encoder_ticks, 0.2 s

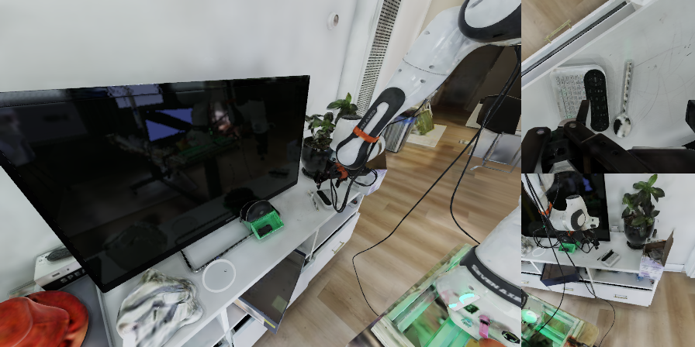R joints -6 24 0 -137 -14 168 29, 519 -44 161, 11 -5 -99, 35 94 0, 87. Camera 48 577 681, 74 -41 -53, -47 -88 2
1978,2321,2049,493,1887,3965,2373,87

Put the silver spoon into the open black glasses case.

1998,2347,2030,513,1879,3981,2394,87
